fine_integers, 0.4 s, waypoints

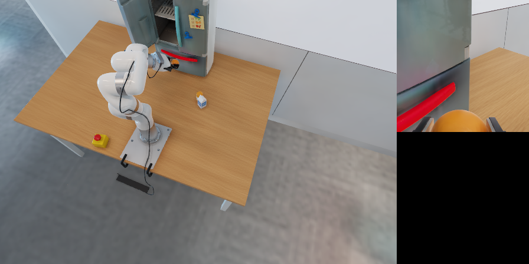R 420 -1 224, 65 -59 -48, -68 -73 -1, 46. Camera -451 -514 1257, 42 17 -89, 37 -93 -1
42046,-96,22407,22559,-8969,13434,4634

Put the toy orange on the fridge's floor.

50443,8127,26403,24841,-4721,15239,106
